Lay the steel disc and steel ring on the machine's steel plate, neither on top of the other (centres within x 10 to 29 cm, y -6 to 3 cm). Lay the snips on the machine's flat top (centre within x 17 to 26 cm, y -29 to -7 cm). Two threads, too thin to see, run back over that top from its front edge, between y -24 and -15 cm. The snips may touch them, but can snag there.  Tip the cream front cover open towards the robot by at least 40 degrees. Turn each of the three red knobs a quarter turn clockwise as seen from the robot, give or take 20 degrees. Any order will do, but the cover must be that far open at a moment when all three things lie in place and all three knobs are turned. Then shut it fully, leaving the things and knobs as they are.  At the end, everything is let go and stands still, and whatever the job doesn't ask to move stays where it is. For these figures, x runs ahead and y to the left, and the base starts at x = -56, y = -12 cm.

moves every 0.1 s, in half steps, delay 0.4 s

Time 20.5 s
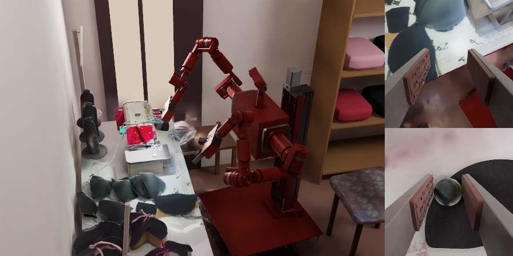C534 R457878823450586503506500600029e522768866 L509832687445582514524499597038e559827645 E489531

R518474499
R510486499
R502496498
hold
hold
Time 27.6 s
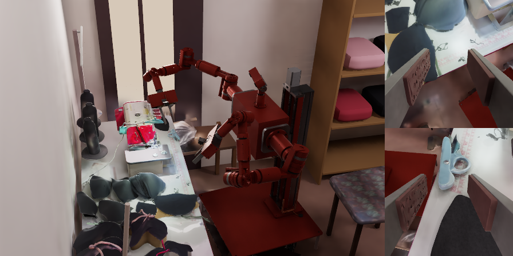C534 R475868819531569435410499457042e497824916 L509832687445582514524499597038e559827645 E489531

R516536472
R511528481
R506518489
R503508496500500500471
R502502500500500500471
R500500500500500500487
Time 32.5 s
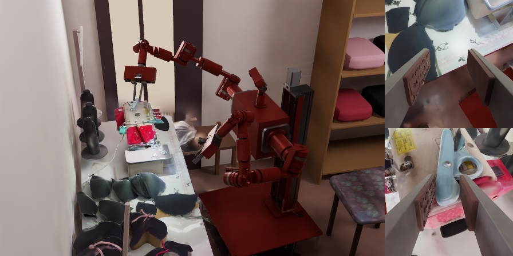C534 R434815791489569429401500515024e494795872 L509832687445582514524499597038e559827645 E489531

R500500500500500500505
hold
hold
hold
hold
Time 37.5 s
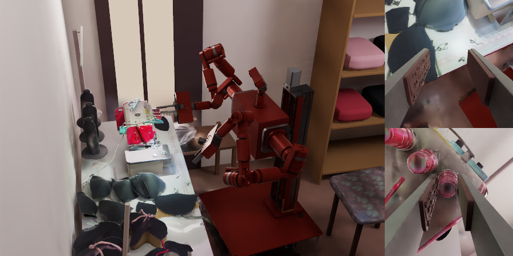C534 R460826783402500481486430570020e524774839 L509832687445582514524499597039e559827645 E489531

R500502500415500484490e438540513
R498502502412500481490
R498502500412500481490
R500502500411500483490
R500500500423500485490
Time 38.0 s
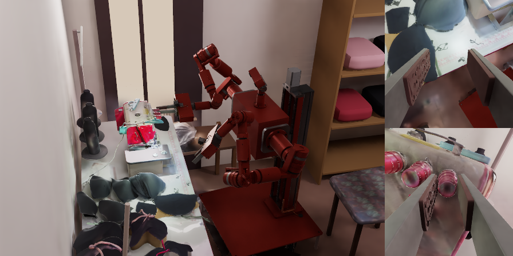C534 R460826783402500481481484597020e515779841 L509832687445582514524499597038e559827645 E489531

R498502500435500487490
R500502500453500491490
R500500500471500494490
R500500500486500496490e475530507
Re479526505
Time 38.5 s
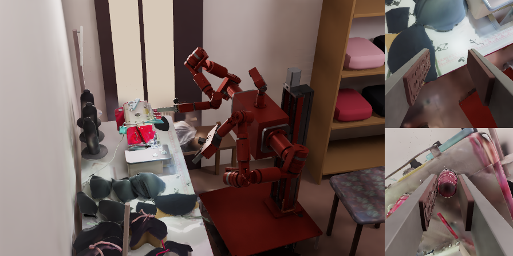C534 R460826784402499481485560579020e504788843 L509832687445582514524499597038e559827645 E489531

hold
hold
R500500500500500500514
R500500500498500500509
hold
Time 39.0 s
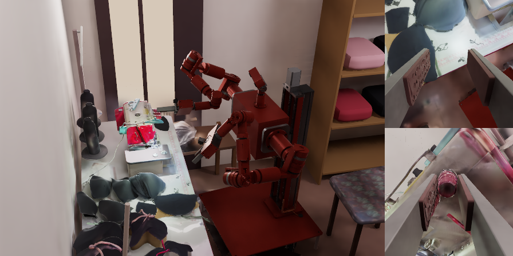C534 R460826784402500481486570570020e500794844 L509832687445582514524499597038e559827645 E489531

hold
hold
hold
hold
R518500504
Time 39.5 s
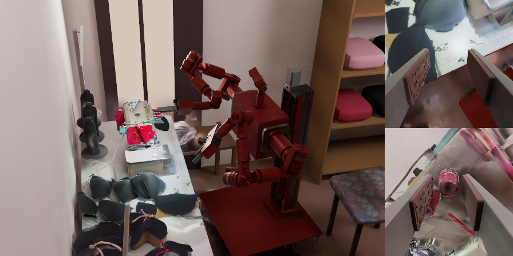C534 R460826784402500481486570570029e500794843 L509832687445582514524499597039e559827645 E489531

R535500507
R530500500523500505500
R521500495547500509500e512494484
R516500488569500514500e525480483
R510500483587500516500
R508498483593500517500
R508498483594500519500
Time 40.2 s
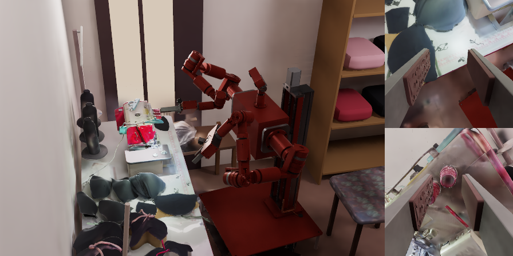C534 R466826784402500481484556581029e504791840 L509832687445582514524499597039e559827645 E489531

R508498483592500519500
R506498485587500516500
R504498486571500514500
R502498488557500512500
R493500491533500507500
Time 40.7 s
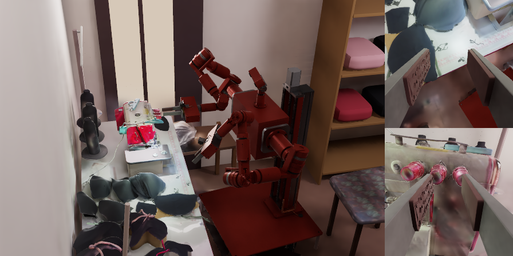C534 R468826779402500481482469593029e514783835 L509832687445582514524499597038e559827645 E489531

R487500494516500502500e485508504
R492500497508500501500e483510504
hold
hold
hold
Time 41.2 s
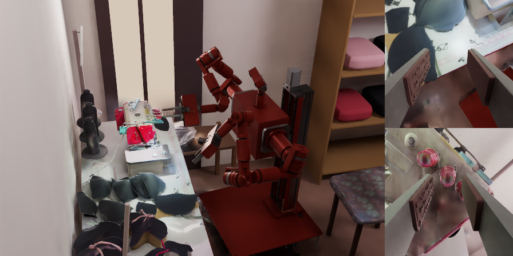C534 R467826776402500481487429569029e521779833 L509832687445582514524499597038e559827645 E489531

R488500498
R477500495
R477500495
R478500497e474514513
R488500498500498500481e476512511
R496500499498498500480
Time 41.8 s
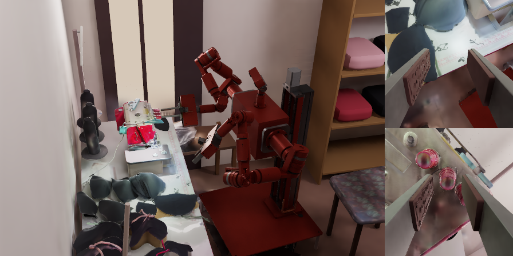C534 R465826776402500481487429569029e518781834 L509832687445582514524499597038e559827645 E489531

R500500500500500500491
R500500502500500500490
R500500502500500500490
R500500500482500496490
R500500500463500493490
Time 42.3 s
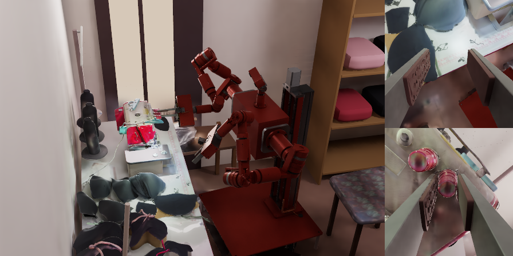C534 R462826775402500480486429569020e515783835 L509832687445582514524499597039e559827645 E489531

R500500500439500487490
R500500500421500485490
R500500500416500482490
R500500500412500482490
R500502500412500482490
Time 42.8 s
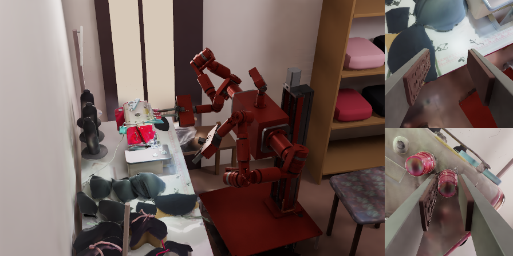C534 R462826775402500480483453586020e511786836 L509832687445582514524499597039e559827645 E489531

R500502500413500484490
R500502502423500485490
R500500500433498487490
R500500500455500490490
R500502500471500494490
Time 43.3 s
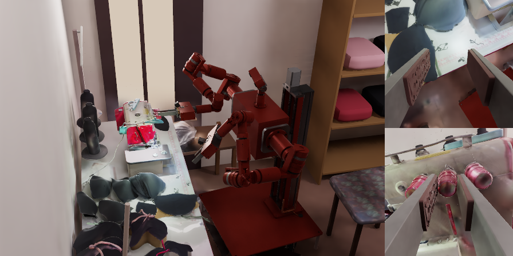C534 R462826776402500481482537591020e502795837 L509832687445582514524499597039e559827645 E489531

R500502500484500498490
hold
hold
hold
R500500500500500500514
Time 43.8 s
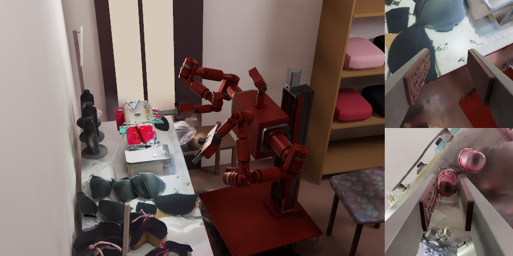C534 R462826776402499481486570570020e497802838 L509832687445582514524499597039e559827645 E489531

R500500500500500500509
hold
hold
hold
hold
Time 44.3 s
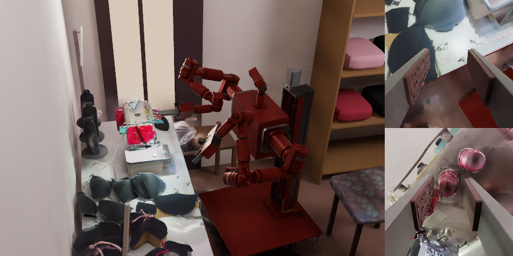C534 R462826776402499481486570570030e497803837 L509832687445582514524499597039e559827645 E489531

hold
R518500504
R535500507
R530500500524500503500
R521498495545500508500
R514498490567500513500
R510500483586500518500
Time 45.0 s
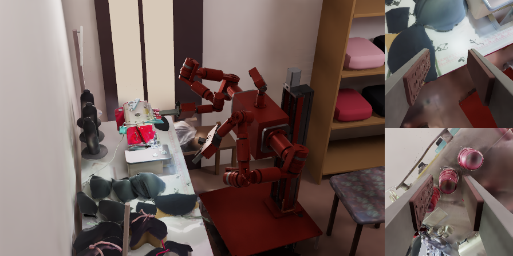C534 R465826776402500480486571569029e499801836 L509832687445582514524499597039e559827645 E488531

R508498483592500519500
R506498483594500519500
R504498482592500519500
R504498482588500518500
R504498486571500514500
